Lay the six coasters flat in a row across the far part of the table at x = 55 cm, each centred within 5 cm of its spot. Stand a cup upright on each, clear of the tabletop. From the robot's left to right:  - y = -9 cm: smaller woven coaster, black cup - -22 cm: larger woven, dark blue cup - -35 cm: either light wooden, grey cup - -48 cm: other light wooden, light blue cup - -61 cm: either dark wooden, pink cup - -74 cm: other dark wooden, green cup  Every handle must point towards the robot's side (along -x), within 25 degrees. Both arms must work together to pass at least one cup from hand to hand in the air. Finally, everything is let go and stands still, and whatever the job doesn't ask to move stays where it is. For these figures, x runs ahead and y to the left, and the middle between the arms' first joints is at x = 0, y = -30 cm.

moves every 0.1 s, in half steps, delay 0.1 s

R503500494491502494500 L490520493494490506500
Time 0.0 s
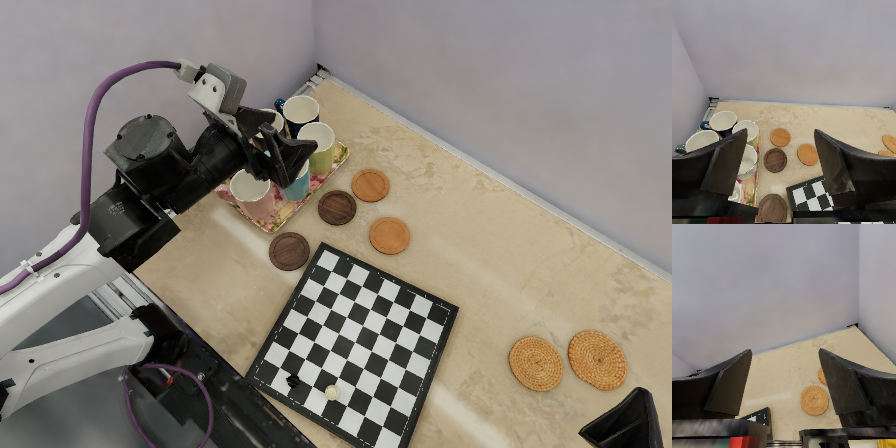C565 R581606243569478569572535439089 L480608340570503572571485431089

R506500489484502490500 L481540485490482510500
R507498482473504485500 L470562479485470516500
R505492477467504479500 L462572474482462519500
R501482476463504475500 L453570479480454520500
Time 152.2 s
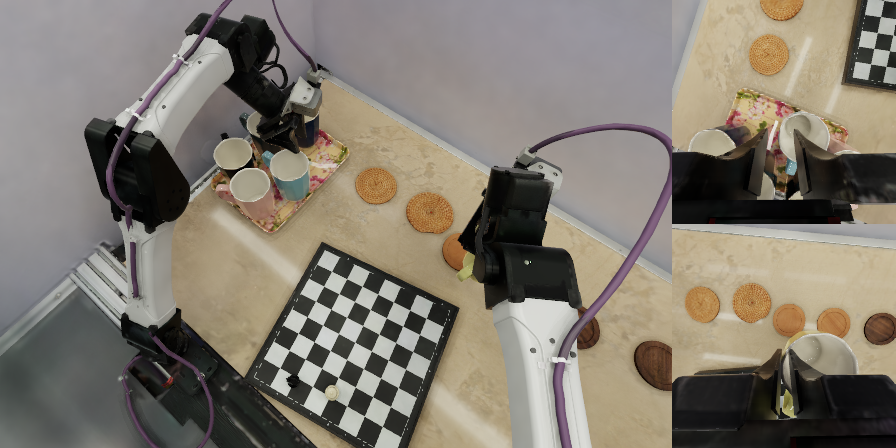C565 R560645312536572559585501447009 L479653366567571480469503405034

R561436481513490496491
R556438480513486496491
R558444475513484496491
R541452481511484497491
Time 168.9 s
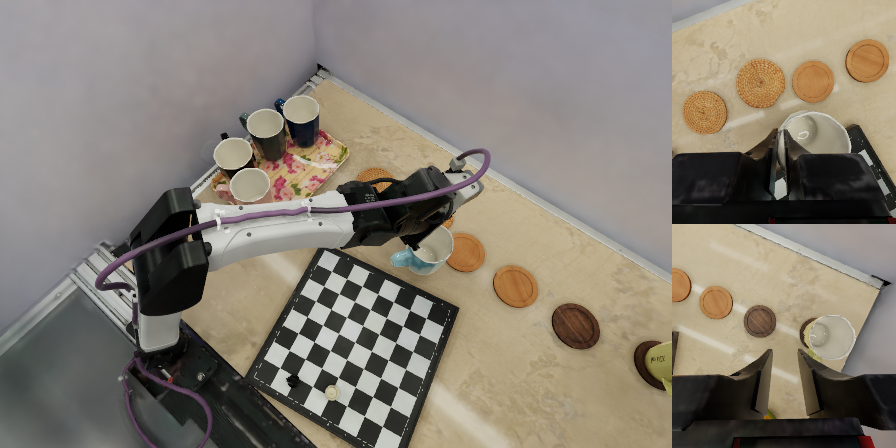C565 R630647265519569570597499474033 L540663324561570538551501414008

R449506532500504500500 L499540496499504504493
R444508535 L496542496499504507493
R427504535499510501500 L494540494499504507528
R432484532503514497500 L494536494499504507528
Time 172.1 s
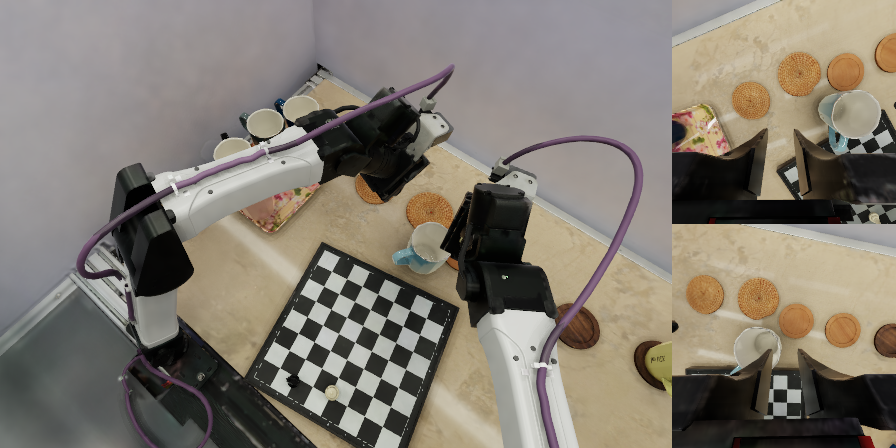C565 R551652314533569565589499455033 L523651345555576534552501414034

R480522509493518496500 L457426561508506483500
R484520504493516496500 L469426546510506484500
R494520494491512497500 L464434551510504484500
R511516486491512497500 L464440551510506484500
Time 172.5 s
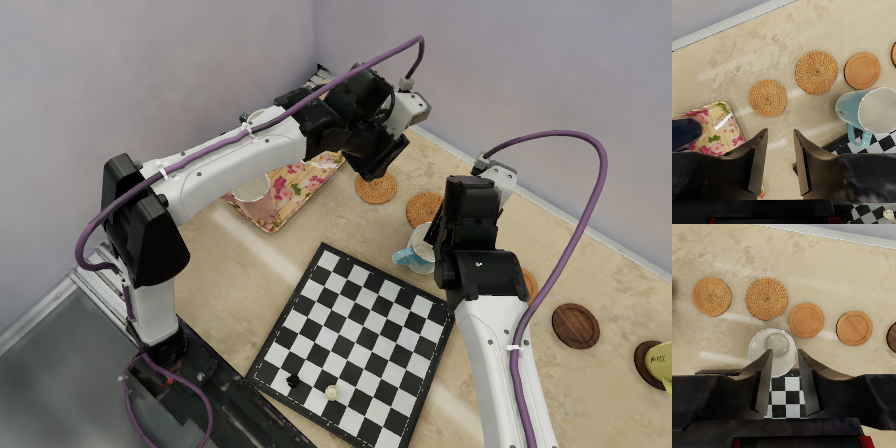C565 R546653317535569563588499452033 L515650354556576533551500414034

R521514484493512496500 L458446560510508484500
R521512487493510496500 L469446546508506486500
R521512487493510496500 L465456553510506487500
R518512487493508496500 L467462551508508489500
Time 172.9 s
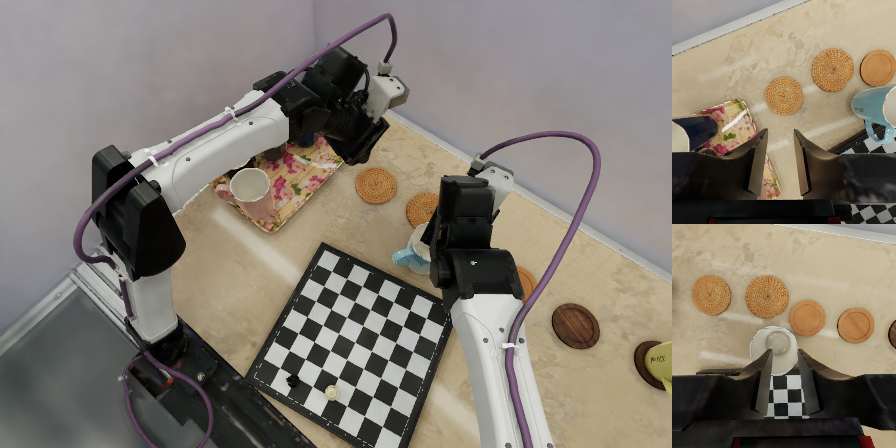C565 R547653317537570562587498450033 L508650362557575533551499414034

R514510491496506496500 L463470561508508489500
R508506494 L475472548508508489500
R506504497 L470478557507506490500
R503504497 L472482560507508490500
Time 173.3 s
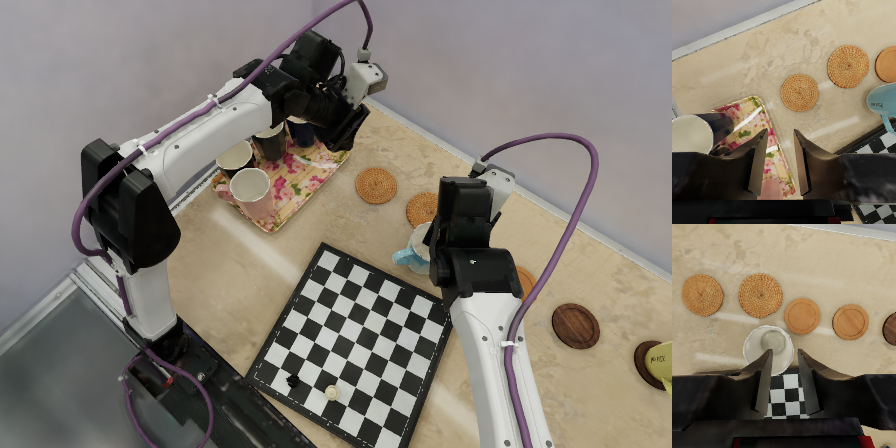C565 R548654316539570560586496448033 L500650369558574533550499414034

R501504499 L467486571507508490500
R499504499 L478482557506506491500
R499504499 L470480560506506491500
R499504499 L474476553506508491500
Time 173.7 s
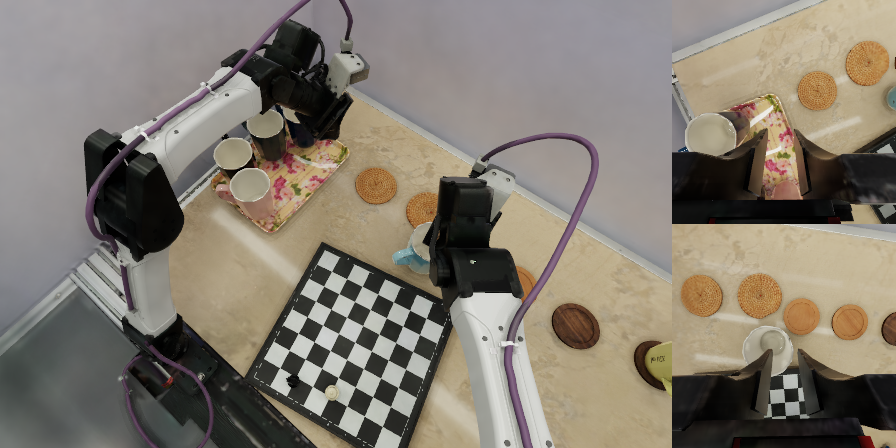C565 R548654316540570560585496448033 L494653379559574533550499413034

R499504499 L475474554506508491500
L477476550506508491500
L482478536504506493500
R500496503 L488478527504506493500
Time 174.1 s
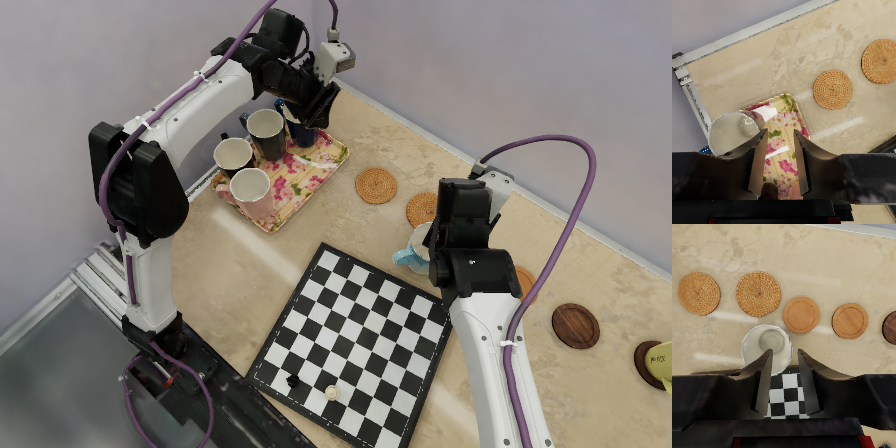C565 R548655315539571559585495448033 L489654386560573532549499413034

R500496503 L495476523504506493500
R499496504 L496472524504506493500
R500496503 L495474526504504493500
R499496501 L493474521504504493500
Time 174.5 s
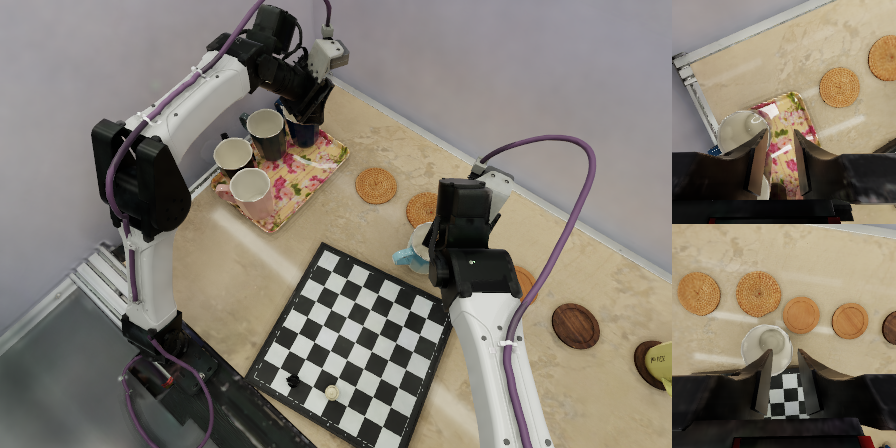C565 R548655315539570559585495448033 L487655389561573531547498412034

R499496501 L493476518504502493500
L496474518504504493500
L497472520504504493500
L500472517504504493500
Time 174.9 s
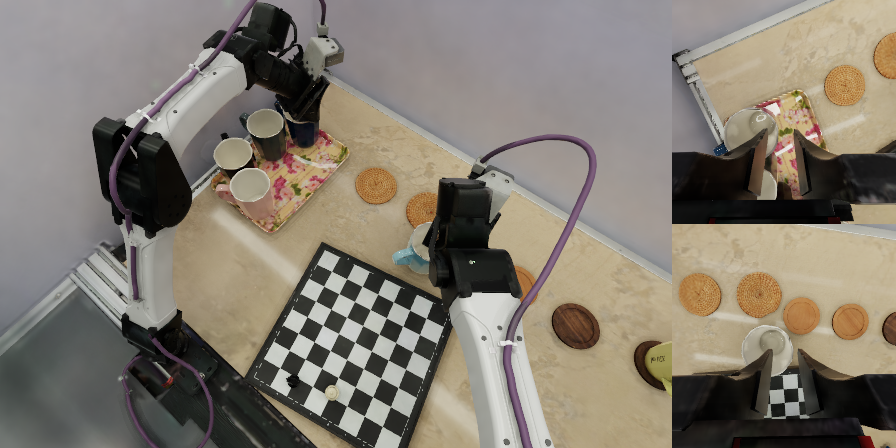C565 R548655316540570559585496448033 L485655391561573531547498412034

L503474511504502493500
L506474506504502493500
L507472504504502493500
L507472504504502493500
